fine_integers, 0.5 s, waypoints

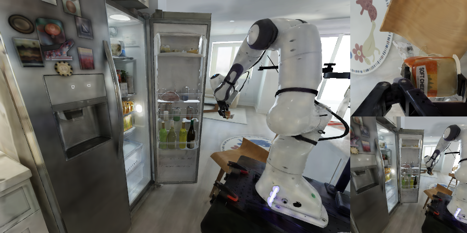R 378 -485 1017, -20 -47 -86, 8 87 -49, 57. Camera 73 626 1344, 56 -77 -31, -80 -59 2
37775,-48478,101722,-1866,-28638,7422,5726

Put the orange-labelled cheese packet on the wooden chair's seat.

28280,-54662,81549,-1236,-28184,7215,5628
